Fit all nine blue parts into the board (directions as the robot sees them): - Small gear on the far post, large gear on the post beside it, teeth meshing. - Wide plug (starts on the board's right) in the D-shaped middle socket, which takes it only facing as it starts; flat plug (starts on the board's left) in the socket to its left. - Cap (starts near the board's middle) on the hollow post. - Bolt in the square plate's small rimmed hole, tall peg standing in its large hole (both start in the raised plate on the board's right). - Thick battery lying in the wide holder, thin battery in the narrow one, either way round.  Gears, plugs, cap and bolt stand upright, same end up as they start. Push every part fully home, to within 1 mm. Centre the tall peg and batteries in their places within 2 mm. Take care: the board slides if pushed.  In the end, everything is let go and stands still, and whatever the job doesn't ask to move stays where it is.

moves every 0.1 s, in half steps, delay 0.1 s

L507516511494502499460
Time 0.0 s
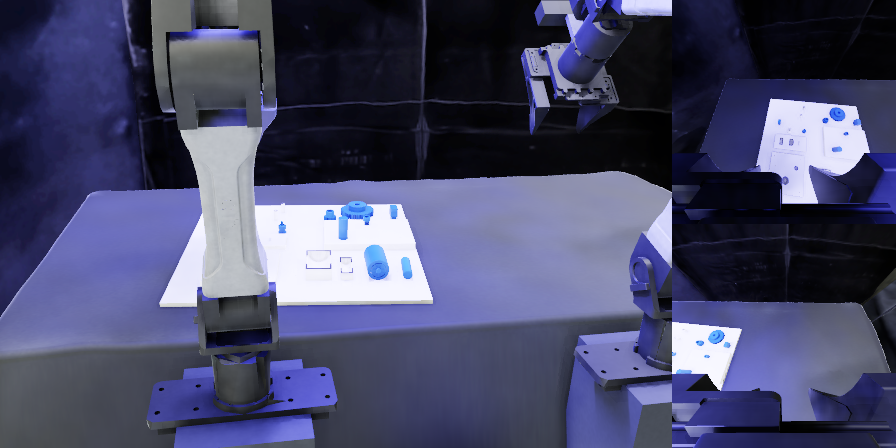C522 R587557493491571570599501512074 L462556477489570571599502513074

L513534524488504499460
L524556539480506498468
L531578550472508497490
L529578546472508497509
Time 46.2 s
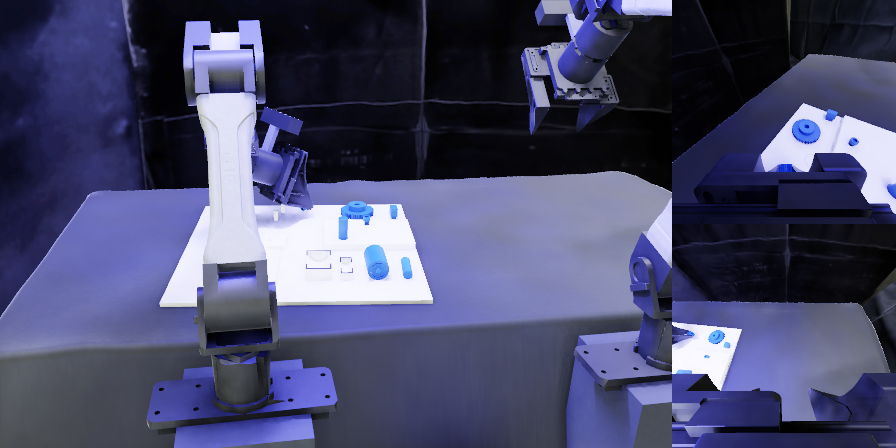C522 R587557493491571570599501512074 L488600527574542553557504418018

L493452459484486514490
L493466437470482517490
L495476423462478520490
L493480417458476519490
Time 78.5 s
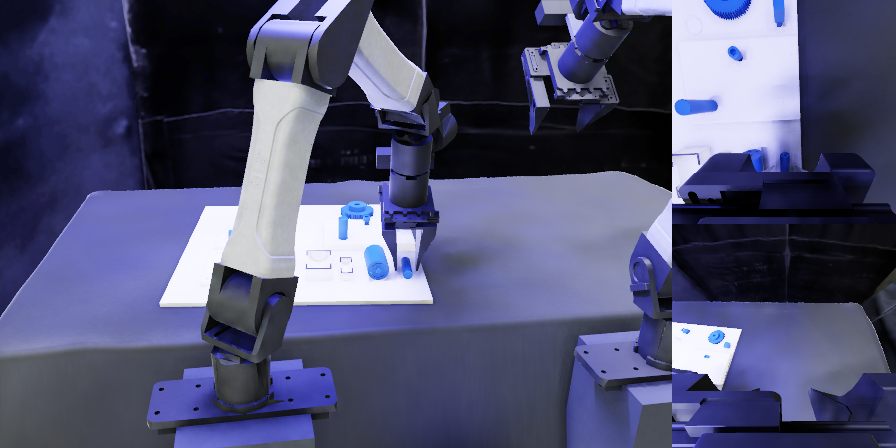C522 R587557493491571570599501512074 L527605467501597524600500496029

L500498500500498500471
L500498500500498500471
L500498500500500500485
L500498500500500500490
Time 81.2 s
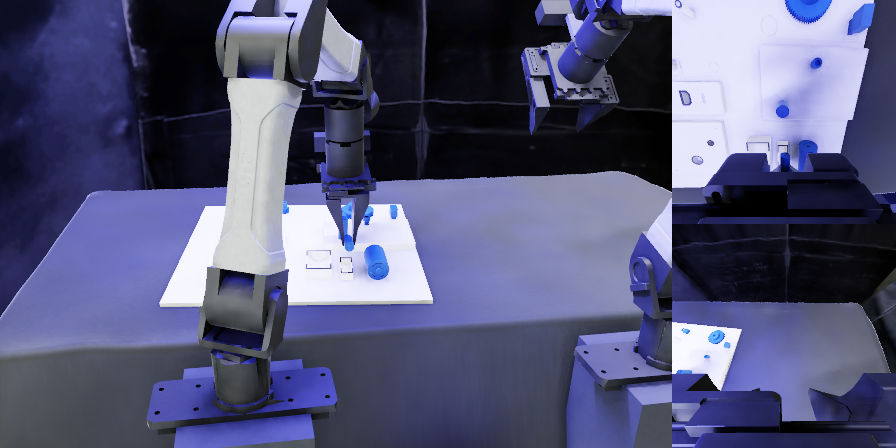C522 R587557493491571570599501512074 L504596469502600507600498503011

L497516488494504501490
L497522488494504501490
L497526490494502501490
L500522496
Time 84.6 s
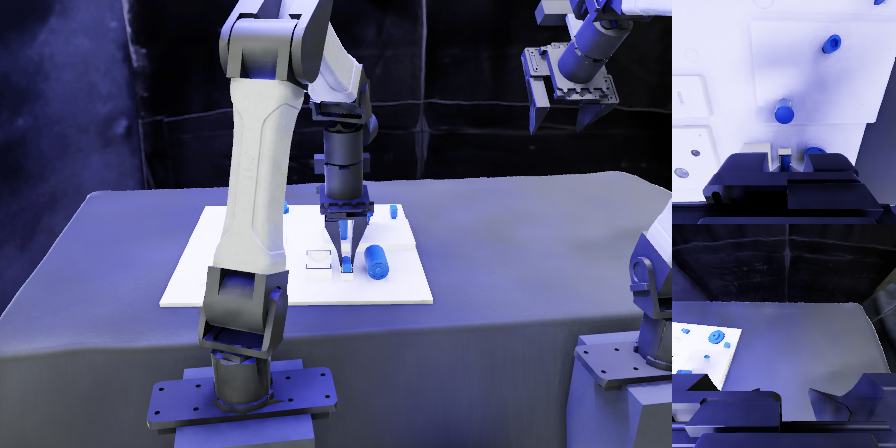C522 R587557493491571570599501512074 L504604467502600507600498501011

L502508514538498504490
L502508514530496505490
L502508514520496504490
L500508514512496503490
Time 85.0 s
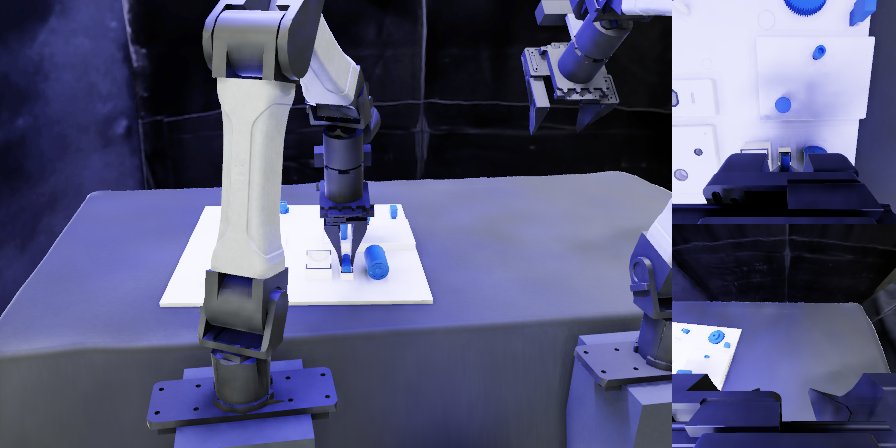C522 R587557493491571570599501512074 L504603467502598520600498500011

L501508512510496503490
L501508512510496503490
L503508512510496503490
L503508512510496503490
L501508512510496503490
L502508514510496503490
L502508514510496503490
L503508512510496503490
L502508514510496503490
L500508514510496503490
L502500516514496502490
L504490519516496502490
L504480521520496500490
L506470523522496498490
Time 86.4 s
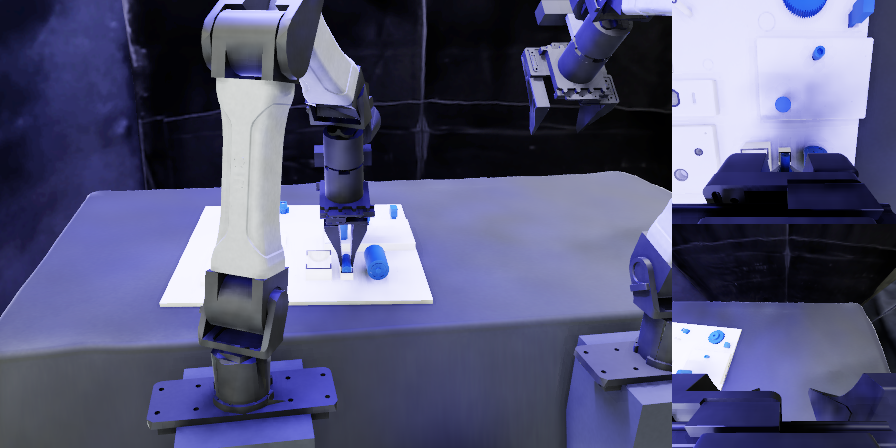C522 R587557493491571570599501512074 L504603467502598521600498500011

L507460525525496497490
L507452525527496497490
L507448523525496495490
L506446523525494495490
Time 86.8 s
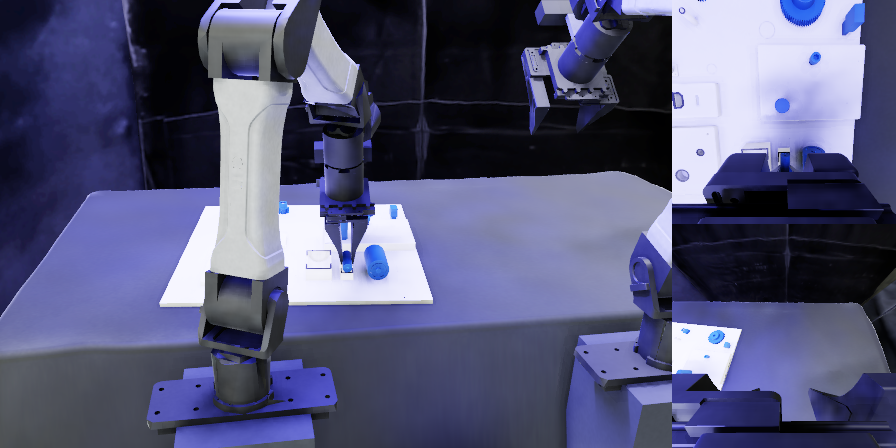C522 R587557493491571570599501512074 L504602468503597525600497499011

L502458516514494498490
L499470506504494500490
L498476502498496502490
L498476502494496503490
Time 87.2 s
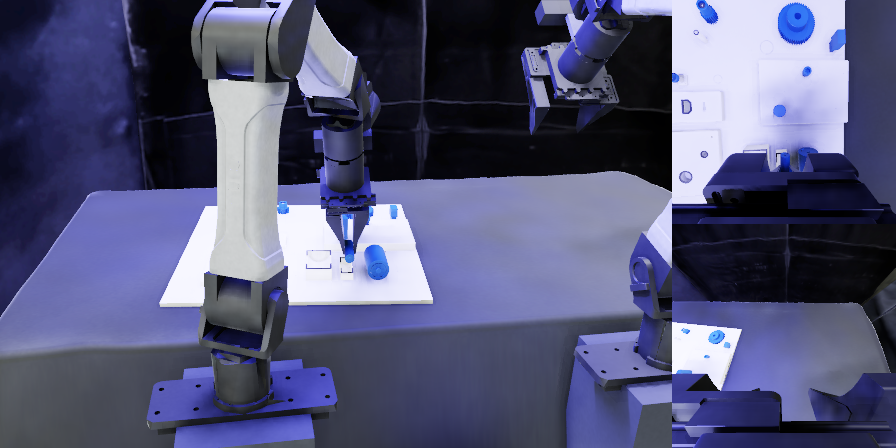C522 R587557493491571570599501512074 L505599470505595530600495499011

L496480498488496503490
L495488491483496504490
L492490483479496506490
L492490481477498504490
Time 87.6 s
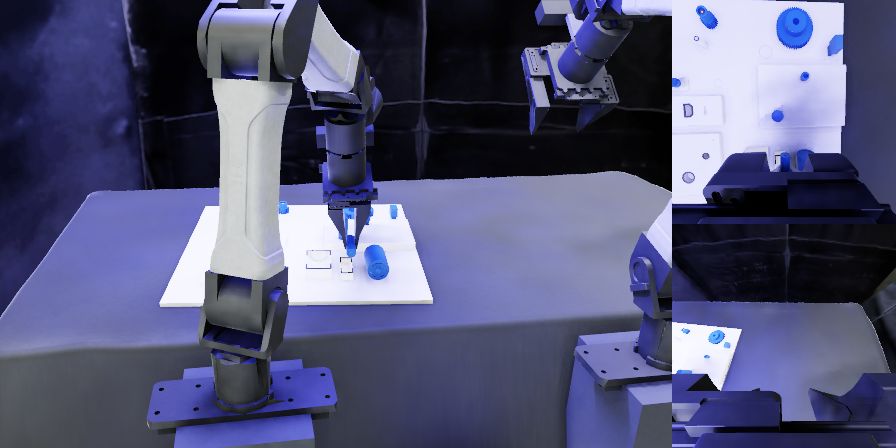C522 R587557493491571570599501512074 L505598471504596527600496499011

L492488481478498502490
L492488481478498502490
L492488481478498502490
L494488481478500502490
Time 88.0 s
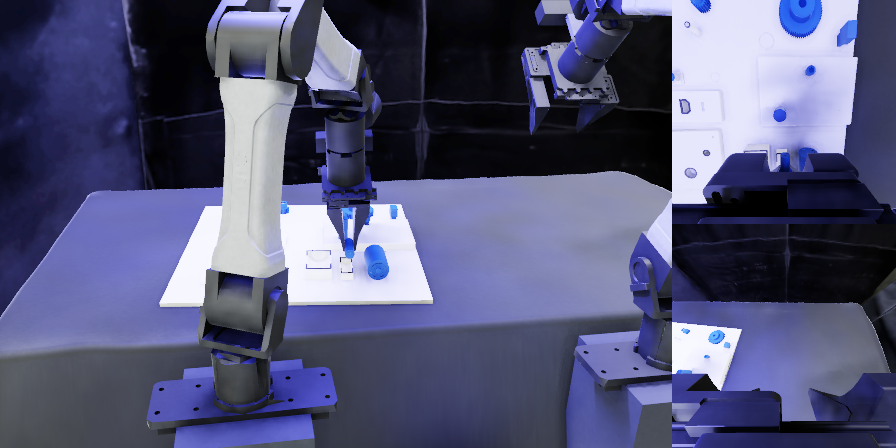C522 R587557493491571570599501512074 L505598470503598519600497501011

L494486481478500502490
L494486479478500502490
L494490481480500502490
L494494481484500502490
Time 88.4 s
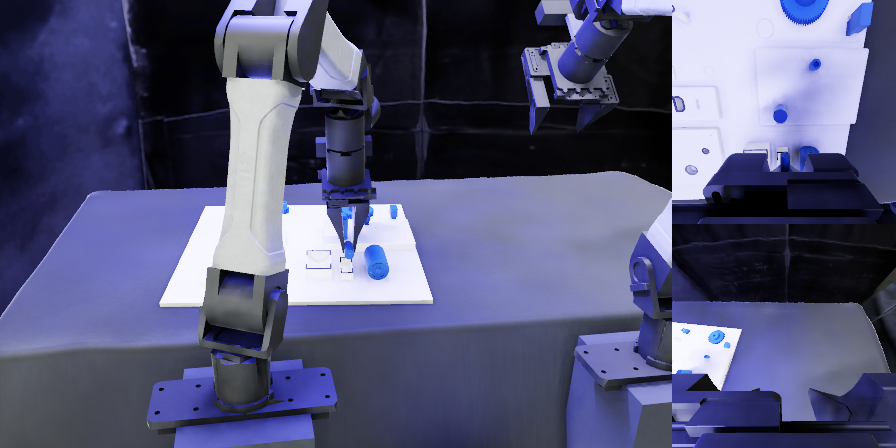C522 R587557493491571570599501512074 L505599469503599511600497501011

L496498483488500503490
L495500487492500501490
L497496492494500501490
L497494492
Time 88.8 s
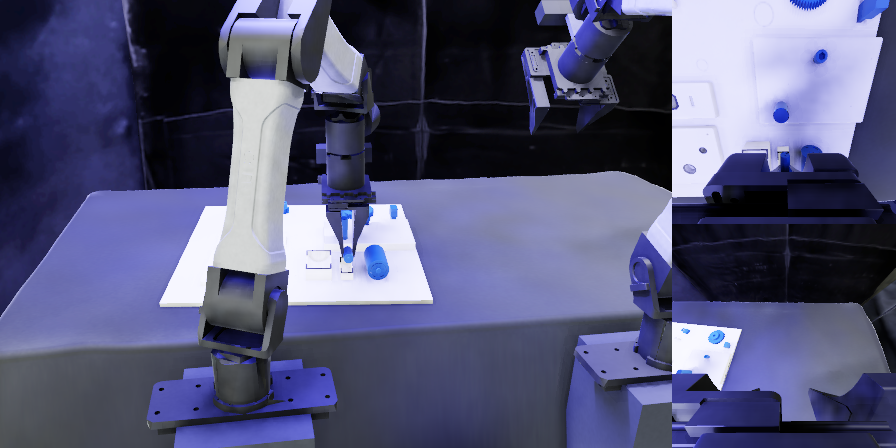C522 R587557493491571570599501512074 L504600468502600506600498501011

L497492492
L497492492
L497492492
L497490492
L497492494
L498492496
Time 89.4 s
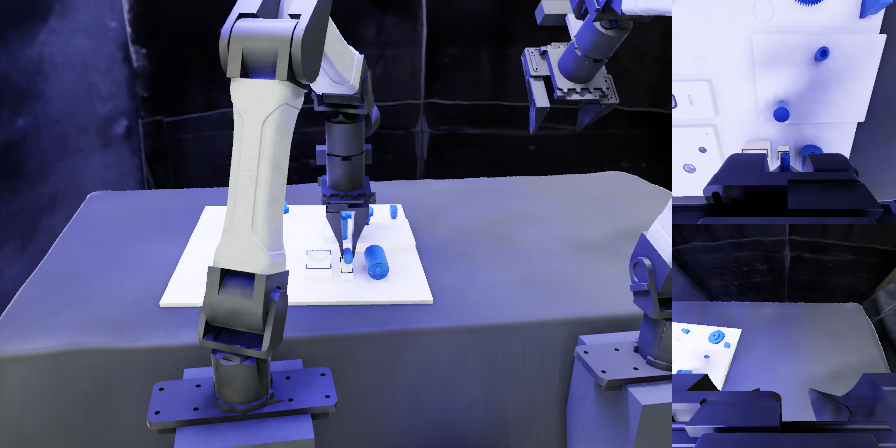C522 R587557493491571570599501512074 L504600467501600505600499501011

L500492500
L500494502
hold
hold
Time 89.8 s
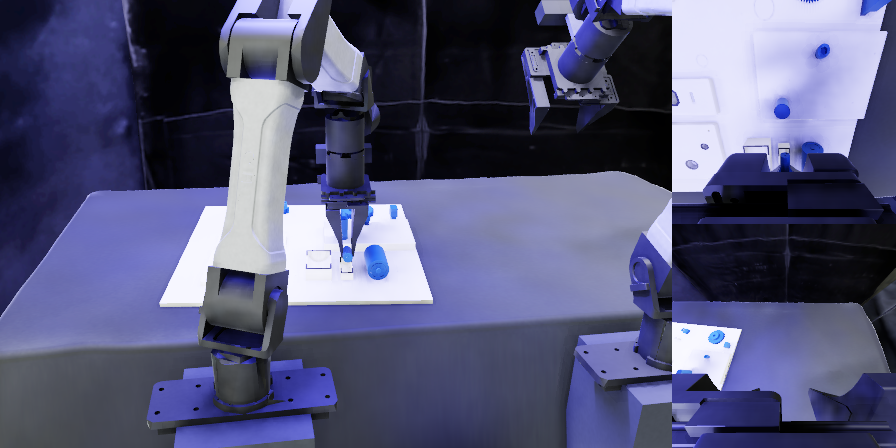C522 R587557493491571570599501512074 L504599467501600504600499501011

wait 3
L500504500498500500490
L500510498
L500514498496500502490
L498516496
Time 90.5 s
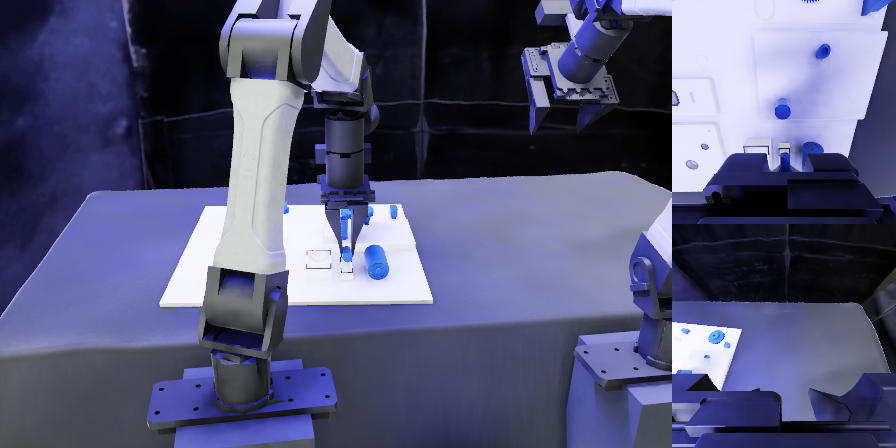C522 R587557493491571570599501512074 L504600467501600503600499501011

L498518496494500501490
L498518496494500501490
L500514502498500502490
L501508508
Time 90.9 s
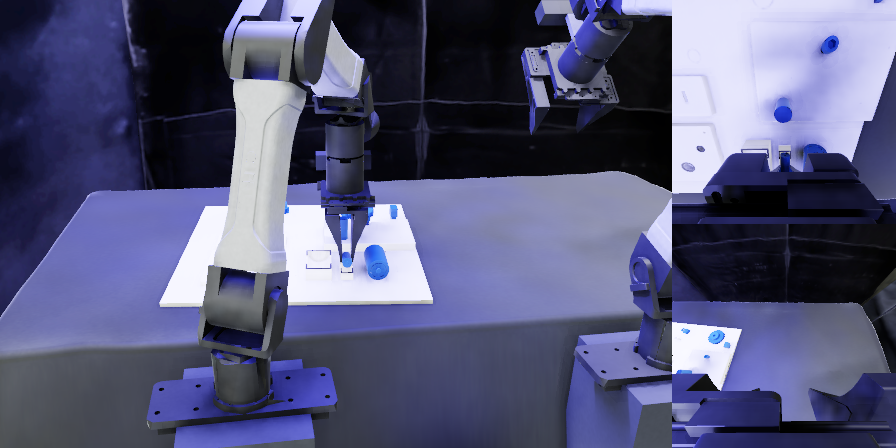C522 R587557493491571570599501512074 L504602466500600500600500501011

L502502516504500500490
L502502520506500499490
L500504516506500501490
L501504512
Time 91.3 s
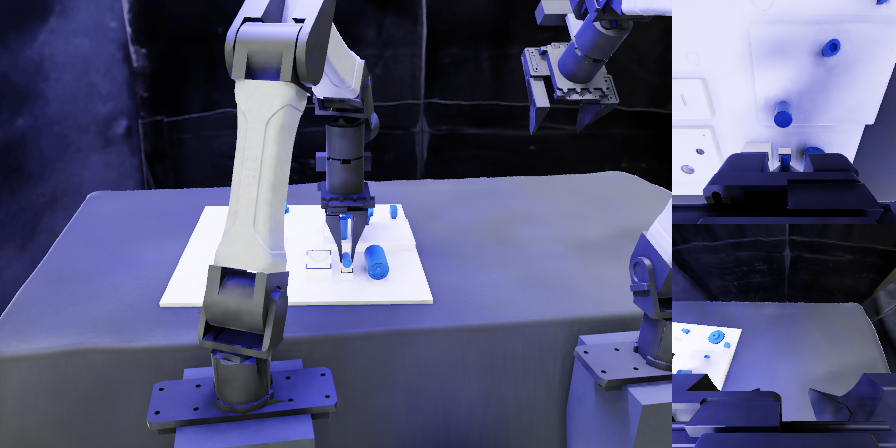C522 R587557493491571570599501512074 L504602467500600500600500501011

L501504512
L501504512
L501508512514500500490
L501510512524500501490
L501512510532500502490
L502504514540500500490
L500504514542498503490
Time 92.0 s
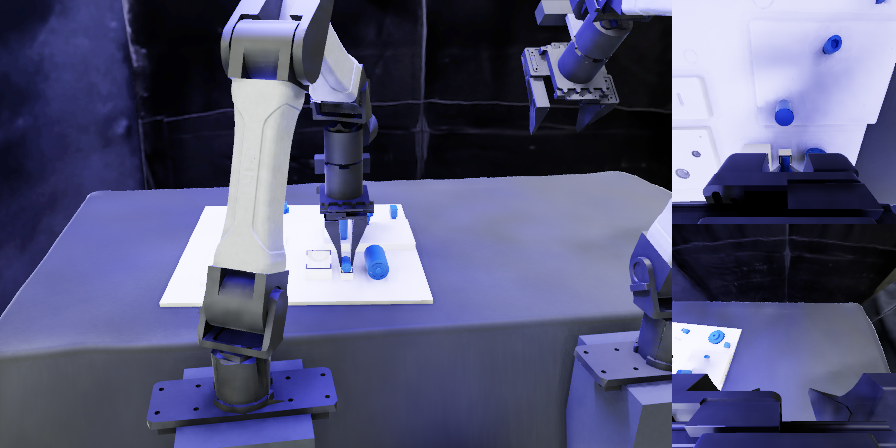C522 R587557493491571570599501512074 L504604467502600506600498501011

L500506514542498505490
L500506514532496504490
L500508514524494505490
L500508514516494504490
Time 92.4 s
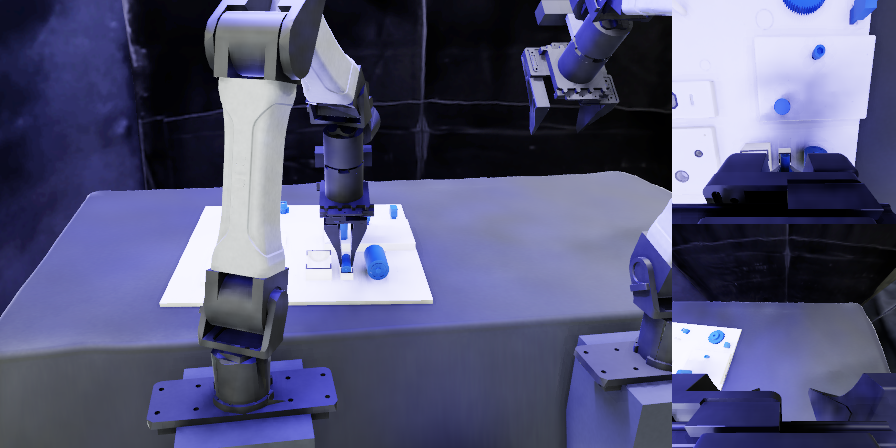C522 R587557493491571570599501512074 L504603467502598519600498499011

L500508514516494504490
L500508514514494504490
L500508514514494504490
L500508514512496503490
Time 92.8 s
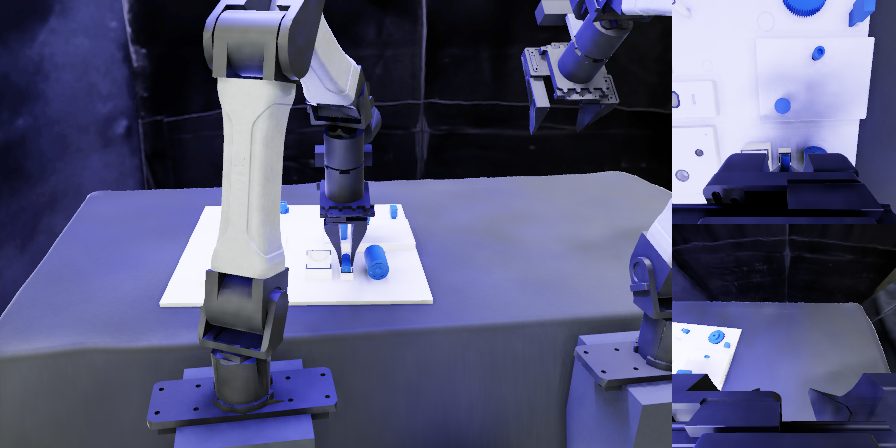C522 R587557493491571570599501512074 L504603467502598520600499499011

L500508514512496501490
L501508512512496501490
L500508514512496501490
L500508514510496501490
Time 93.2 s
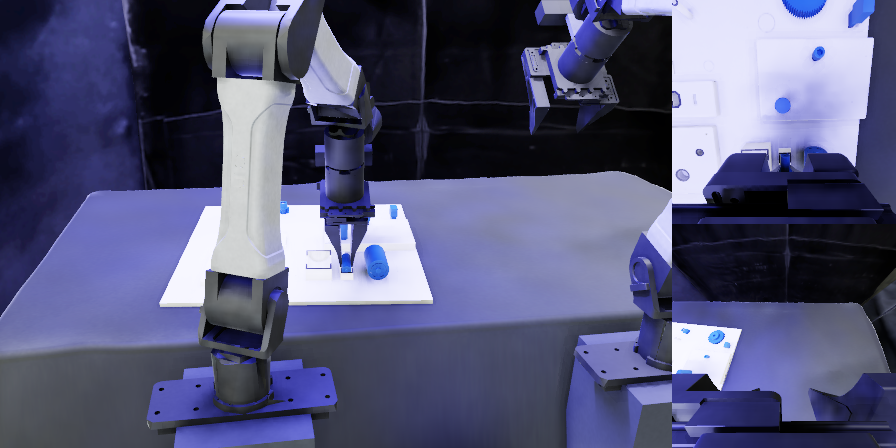C522 R587557493491571570599501512074 L504603467501598521600499499011

L500508514508496501490
L501508512508496501490
L501508512508496501490
L502500516508498501490
L502492520508500499490
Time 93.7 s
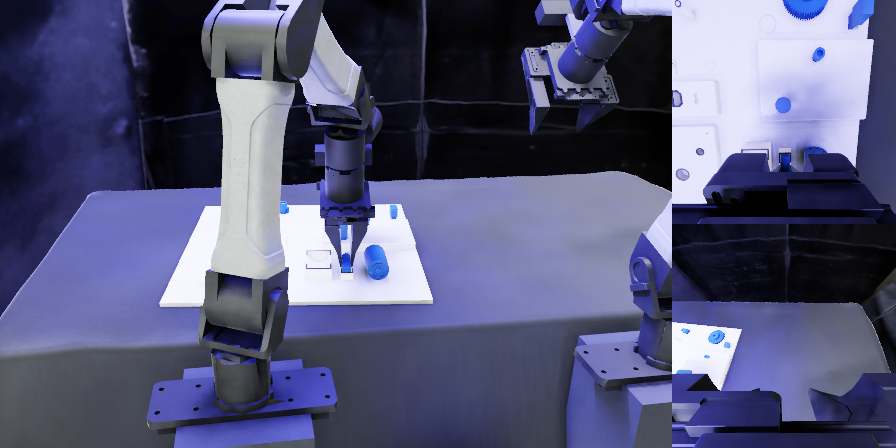C522 R587557493491571570599501512074 L504603467501598522600499500011

L502492520508500499490
L502492520508500499490
L502496520508500499490
L504498521508500499490
L504498519508500499490
L504498519508500499490
L504498521508500499490
L504498521506500499490
L504498519508500499490
L504498519506500499490
L504498519506500499490
L504498519506500499490
L504498519506500499490
L504498519506500499490
L504498515
L504498515
L504498515
L504498515
L504498515
L504498515
L504498515
L504498515
L504498515
L504498515
L504498515506500499514
L504498515506500499510
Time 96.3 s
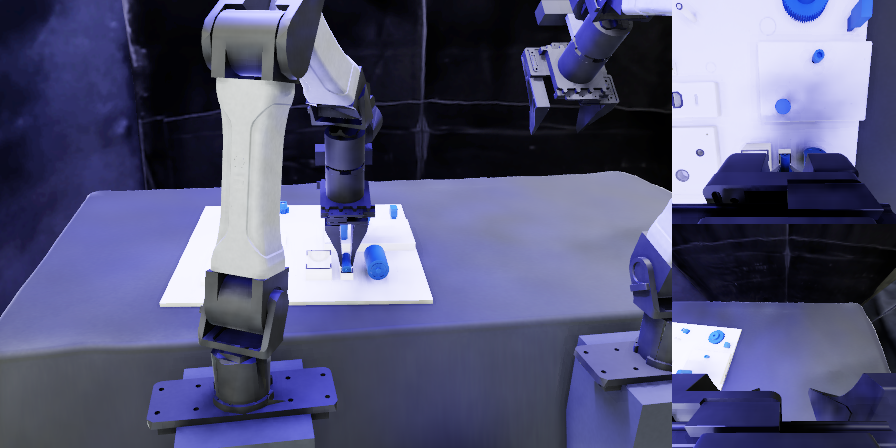C522 R587557493491571570599501512074 L504603467501597523600499500011

L504498515506500499510
L495498511
L499498510
L499498510
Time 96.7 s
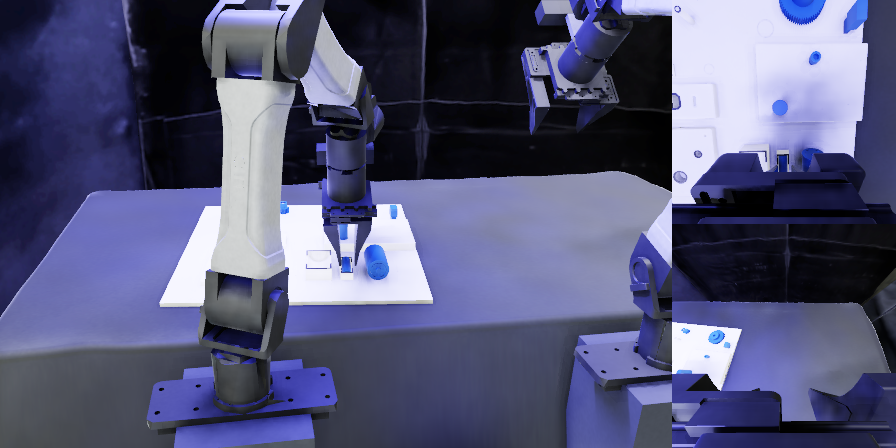C522 R587557493491571570599501512074 L504603468502597524600498500020

L499498510
L500478516510500497500
L502456520517500494500
L503434525525500491500
L505410527533500490500
L507396529538500486500
L500404502525500491500
L504448464496500500500
L511486435475498507500
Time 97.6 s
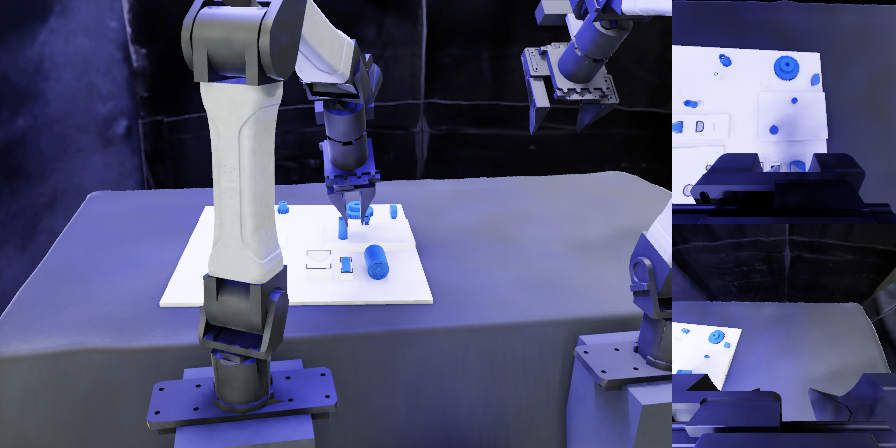C522 R587557493491571570599501512074 L507590478509588547600491499020

L519504416462496512500
L521518400452494513500
L512528393448492516500
L498530393450492517500
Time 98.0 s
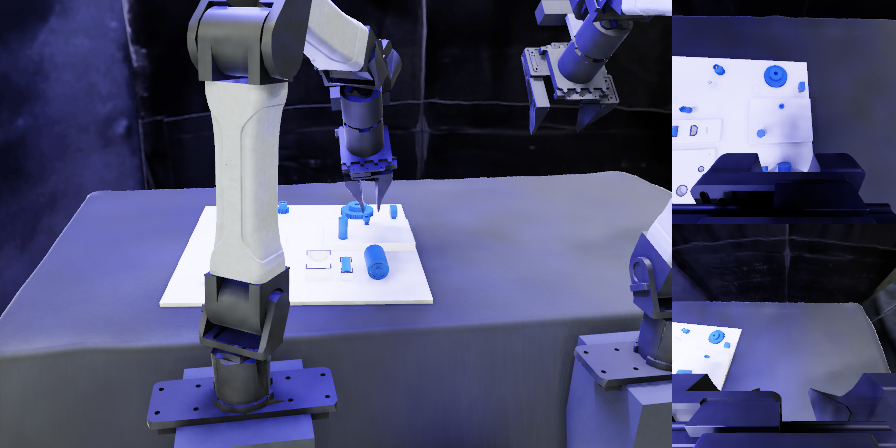C522 R587557493491571570599501512074 L514586479509588547600490499020

L489524398452492517500
L484524406456494515500
L481524415460494516500
L481528417462494514500
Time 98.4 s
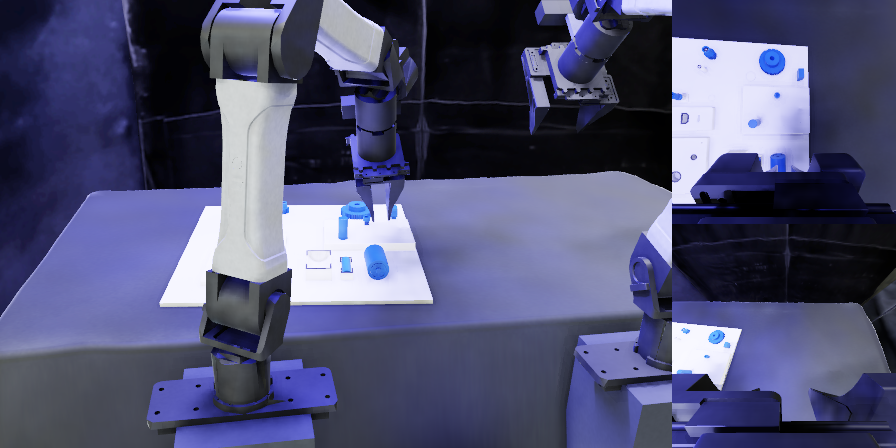C522 R587557493491571570599501512074 L517588475506591540600492502020

L481528419464496514500
L481524421464496514500
L478520423466498512500
L476516425468498513500
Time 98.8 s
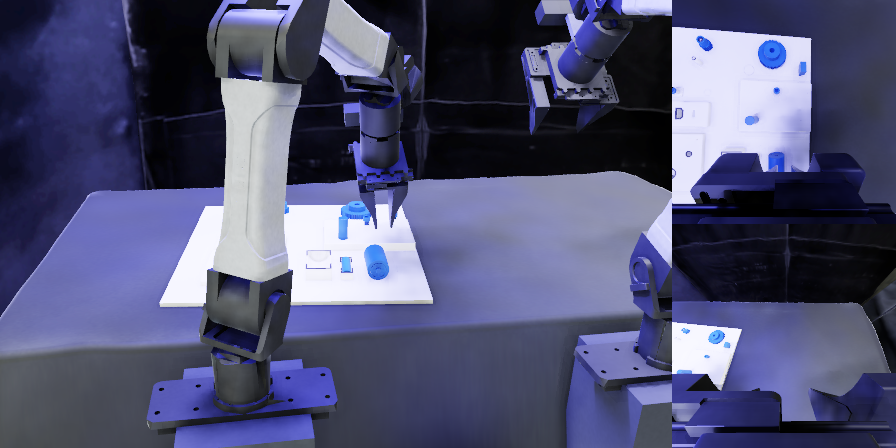C522 R587557493491571570599501512074 L518591474505592538600493504020

L476510427468498513500
L476510427468500513500
L476510425468500513500
L476510425468500513500
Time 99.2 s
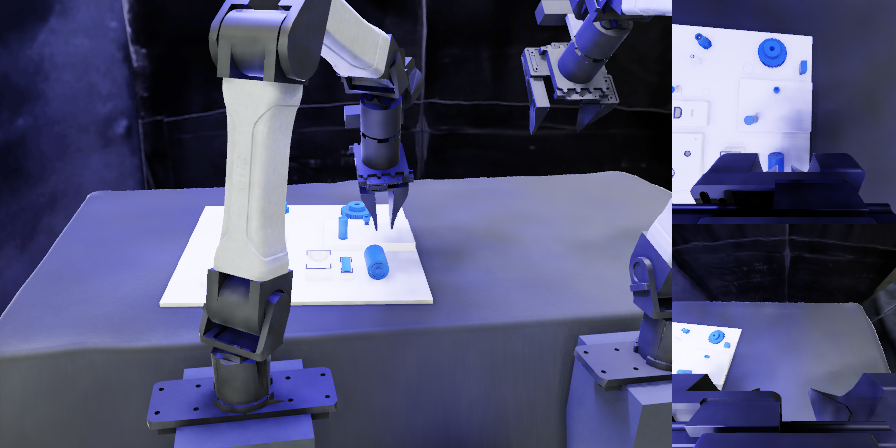C522 R587557493491571570599501512074 L518591474504593537600494504020

L476510429471500511500
L475508437473500511500
L476506445477500509500
L479506453481500508500
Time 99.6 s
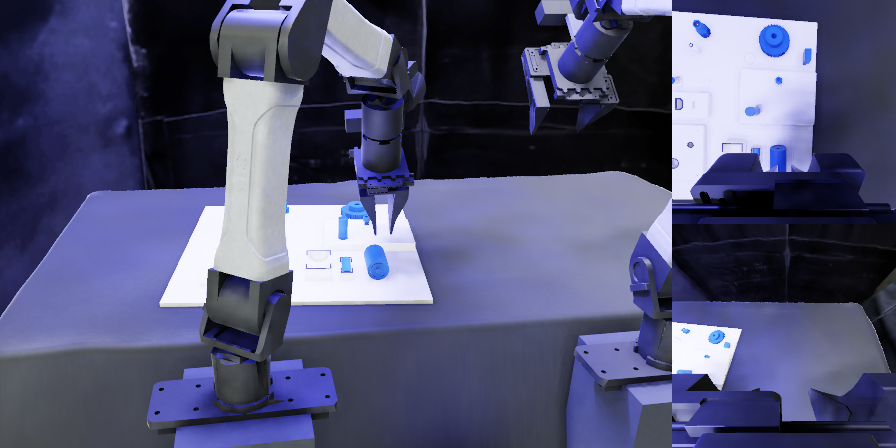C522 R587557493491571570599501512074 L517592470502595532600496505020

L484504464485500506500
L489502473490500503500
L492500481492500501500
L495500487
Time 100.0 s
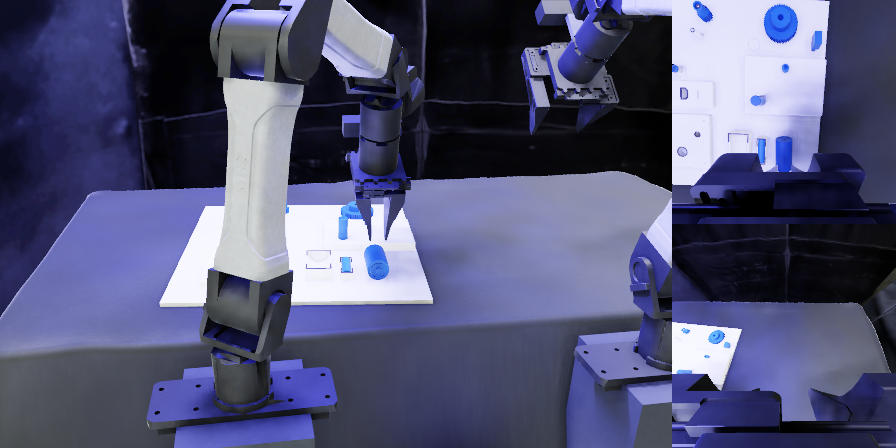C522 R587557493491571570599501512074 L515592466499597526600500505020

L499500494
hold
hold
hold
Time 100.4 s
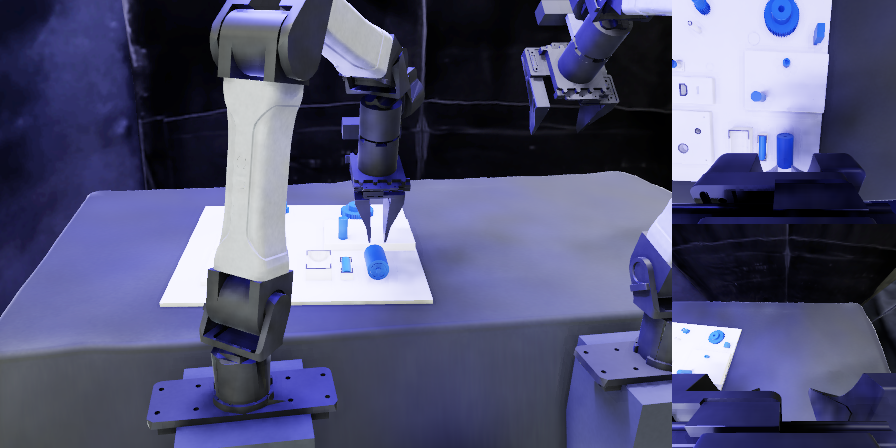C522 R587557493491571570599501512074 L515592465499597524600500505020

L498512504502500500528
L497526508502500500528
L499524510502500500515
L502528518
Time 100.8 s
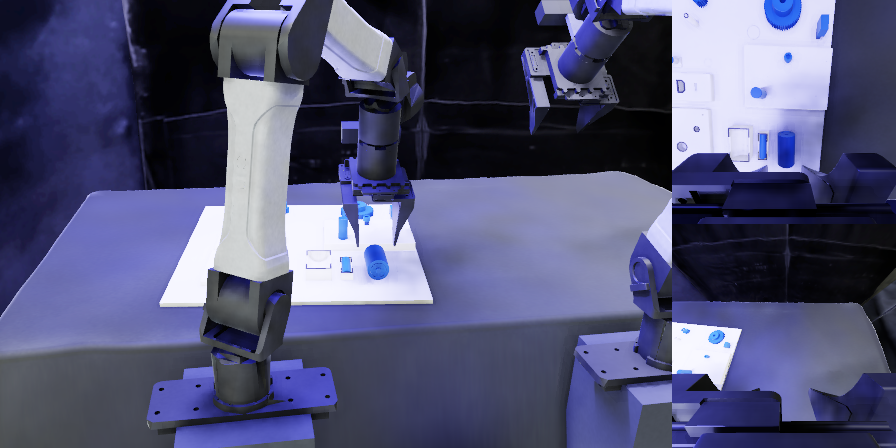C522 R587557493491571570599501512074 L514594463498598522600501505050

L507530525506502497500
L505536525506502499500
L504534523
L503534525
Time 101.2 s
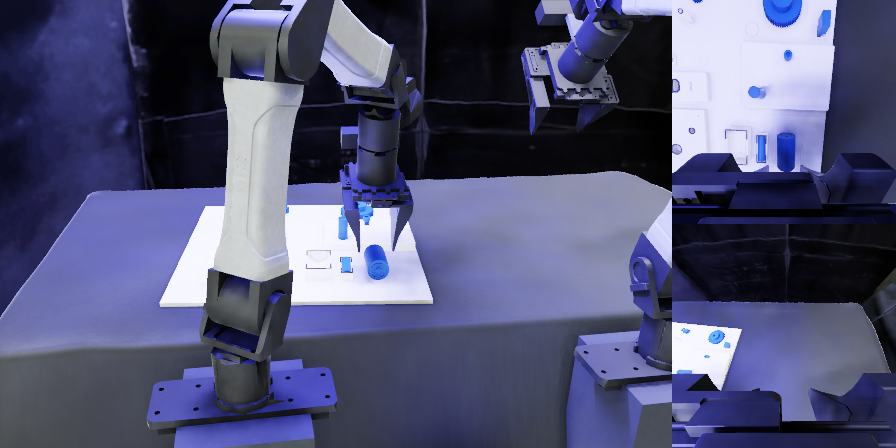C522 R587557493491571570599501512074 L515596464499597523600500505048

L501536524
L500540522
L500540522
L498536520
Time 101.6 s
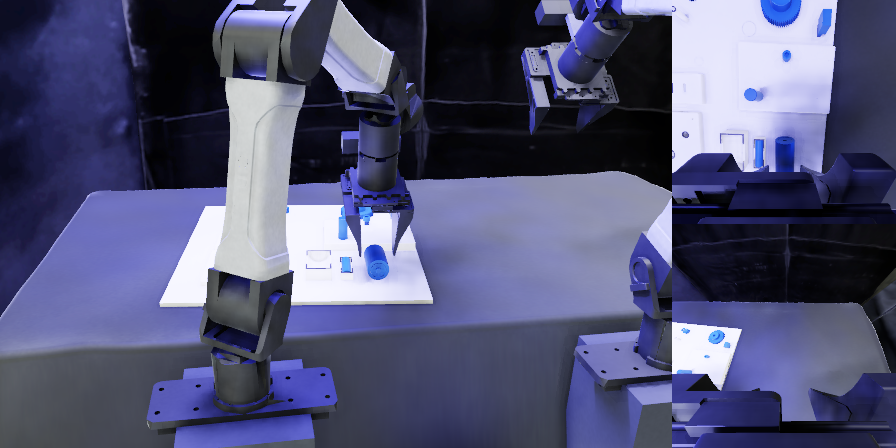C522 R587557493491571570599501512074 L515598465499597524600500505048

L500528520
L498524518
L498522518
L498522516
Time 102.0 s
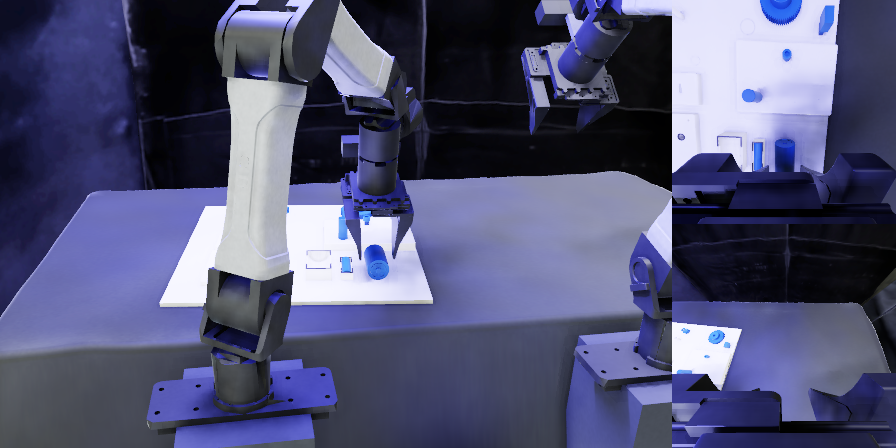C522 R587557493491571570599501512074 L515600465499597524600500505048

L498522516
L497520512
L497512508
L499504506
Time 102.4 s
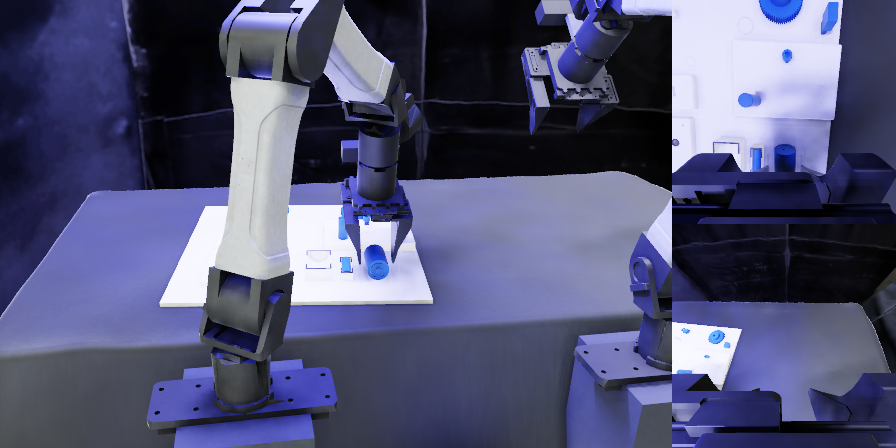C522 R587557493491571570599501512074 L515602467499597524600500505048

L502498504
L500498502
hold
hold
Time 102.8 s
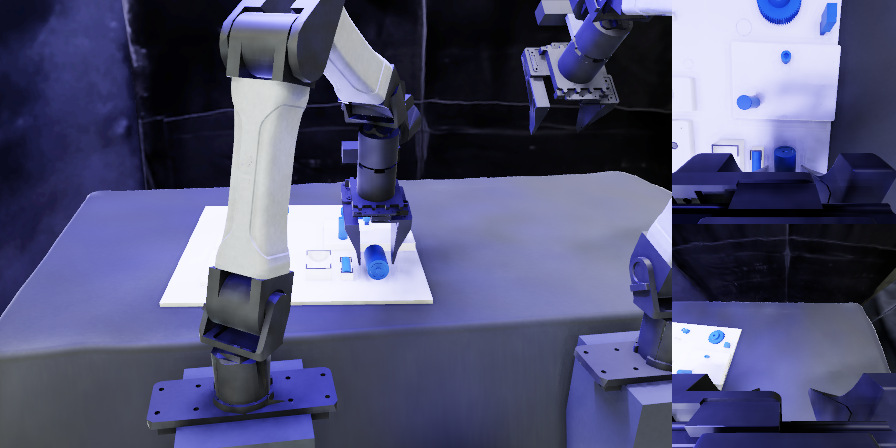C522 R587557493491571570599501512074 L515603467499597525600500504048

L500498502500498500460
L500498502500498500460
L500498500500498500467
L500498500500498500472
